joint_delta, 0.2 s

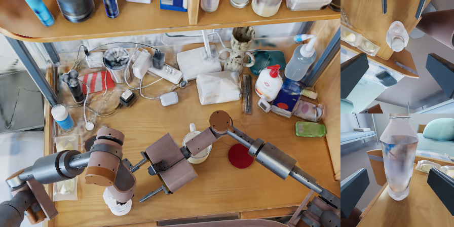R joints 124 -97 38 58 99 -69 91, 284 112 134, -44 86 -26, 89 45 -1, 78. L joints -123 -95 158 -125 -53 141 -50, 260 170 269, -10 14 -99, -82 -57 1, 78. Camera 37 39 1306, 36 -3 -93, -9 -100 0

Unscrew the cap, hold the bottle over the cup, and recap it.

R499495499492501502490500 L498504513498508493525494
